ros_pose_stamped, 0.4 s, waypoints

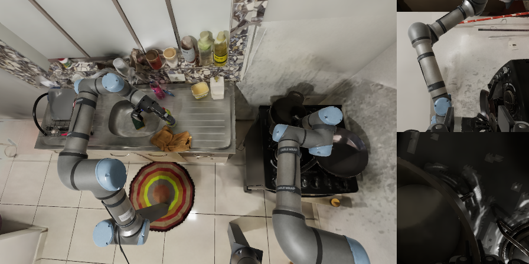R 747 -473 113, 10 10 -99, -84 -53 -14, 8. L 597 151 316, -34 -93 -13, 4 12 -99, 50. Camera 349 -131 1118, 26 16 -95, 24 -97 -10
right_pose: {position: {x: 0.7467, y: -0.4726, z: 0.1126}, orientation: {x: -0.873, y: 0.482, z: -0.021, w: 0.069}}
right_gripper: {position: 0.0078}
left_pose: {position: {x: 0.5972, y: 0.1506, z: 0.3161}, orientation: {x: -0.131, y: -0.741, z: 0.648, w: 0.116}}
left_gripper: {position: 0.0498}

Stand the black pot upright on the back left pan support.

right_pose: {position: {x: 0.7464, y: -0.4726, z: 0.1142}, orientation: {x: -0.873, y: 0.482, z: -0.018, w: 0.066}}
right_gripper: {position: 0.0347}
left_pose: {position: {x: 0.5973, y: 0.1510, z: 0.3159}, orientation: {x: -0.132, y: -0.741, z: 0.648, w: 0.114}}
left_gripper: {position: 0.0504}
